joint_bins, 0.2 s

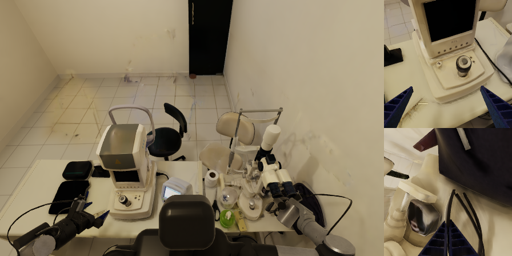R joints 41 -95 -12 -113 -41 29 27, 328 -552 67, 54 -29 -79, -82 -39 -42, 5. L joints 64 49 69 -131 126 53 137, 245 405 266, 76 -34 -56, -41 -91 0, 103. Camera -102 -40 1178, 68 -1 -73, -3 -100 -1

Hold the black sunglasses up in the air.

210 154 51 116 91 94 67 0 128 128 128 128 128 128 128 255
